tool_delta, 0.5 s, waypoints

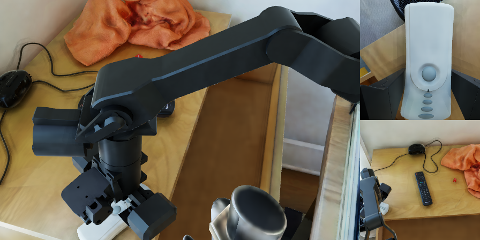R -95 484 249, -10 99 -11, -70 1 71, 47. Camera 503, 0 73 69, 100 0 0

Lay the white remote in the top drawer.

R502499480500500499484
